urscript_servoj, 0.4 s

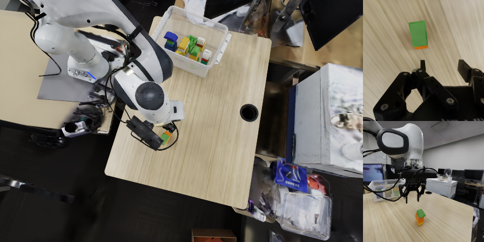R joints 2 6 -38 -127 7 131 -97, 432 -312 130, -2 1 -100, -84 54 2, 60. Camera 531 -458 876, -3 22 -98, 99 12 0
servoj([0.0308, 0.1040, -0.6631, -2.2193, 0.1164, 2.2870, -1.6896])
rq_move(81)

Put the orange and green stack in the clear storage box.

servoj([-0.0287, 0.2109, -0.6576, -2.1350, 0.2030, 2.2959, -1.8811])
